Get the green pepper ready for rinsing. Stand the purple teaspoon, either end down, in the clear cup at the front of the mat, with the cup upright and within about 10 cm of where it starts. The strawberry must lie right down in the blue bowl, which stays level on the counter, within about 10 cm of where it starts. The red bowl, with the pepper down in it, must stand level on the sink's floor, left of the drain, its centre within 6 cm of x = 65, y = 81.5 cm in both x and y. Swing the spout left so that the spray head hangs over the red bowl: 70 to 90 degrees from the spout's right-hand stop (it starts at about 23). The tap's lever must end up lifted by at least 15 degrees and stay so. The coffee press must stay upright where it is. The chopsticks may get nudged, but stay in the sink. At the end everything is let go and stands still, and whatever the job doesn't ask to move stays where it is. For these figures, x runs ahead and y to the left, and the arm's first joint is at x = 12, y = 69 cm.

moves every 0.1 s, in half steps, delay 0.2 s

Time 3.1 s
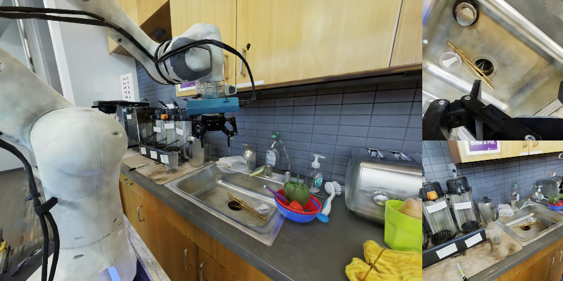C512 R504535376508597524401505512087e415442280

hold
hold
hold
hold
hold
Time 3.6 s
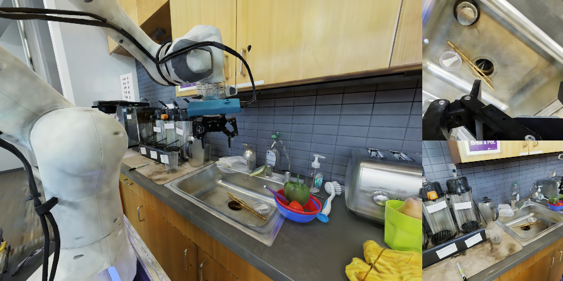C512 R504536376508597524401505511087e416442281

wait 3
R517502495497498497460
R534510490494496495460
R567520480489494493460
R592532472487492491460
R624544462482488489460
R649552455479486486469
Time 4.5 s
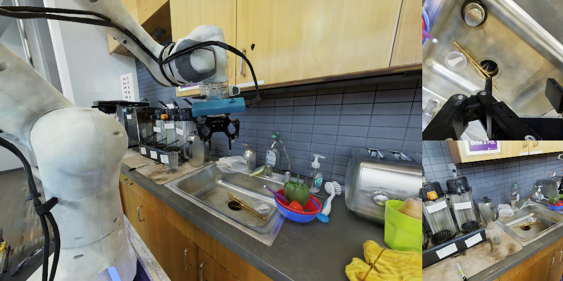C512 R510537375511597522401509508053e420440285

R665560450474486485479
R671564450472484483489
R658582456474486485500
R644596465474486485500
R609608475479488487500
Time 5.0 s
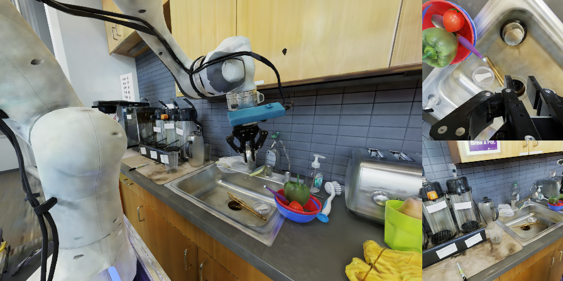C512 R537546367520597513402520497022e434433301

R583610485483490491500
R556594493488494493500
R539574499493496496500
R524544503
R514520504
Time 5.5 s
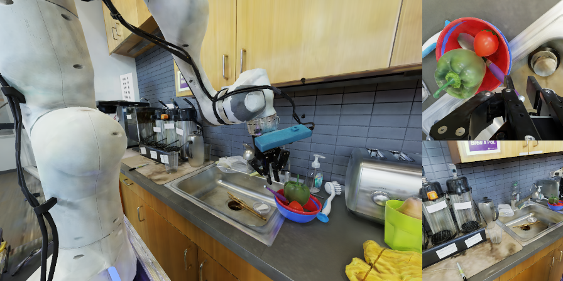C512 R552564363525597504404526488022e451432320

R506504506
R502496506
R499496504
R497498503
R495498504
